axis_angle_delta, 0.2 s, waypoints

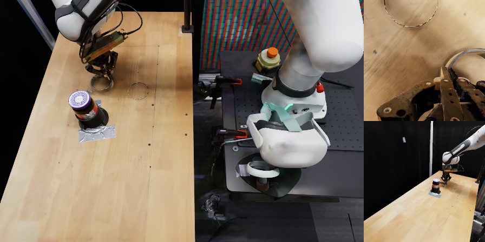R 637 -68 24, -20 21 -96, 72 70 0, 4. Camera 320 480 745, 3 -46 -89, -100 -7 0

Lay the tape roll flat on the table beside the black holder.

position: 0.0 0.1 0.3; rotation: 0.51 -0.11 0.86 0.5; gripper: 0.0
